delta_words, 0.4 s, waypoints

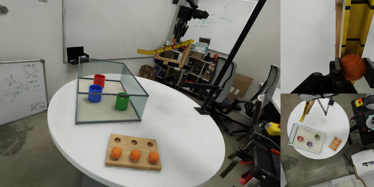R 218 36 828, 2 100 1, 15 1 -99, 33. Camera 397, 11 44 89, 97 -25 0

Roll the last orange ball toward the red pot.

R left 5 down 2 near 1 tipnear 1 ccw 1 tipleft 1 close 33
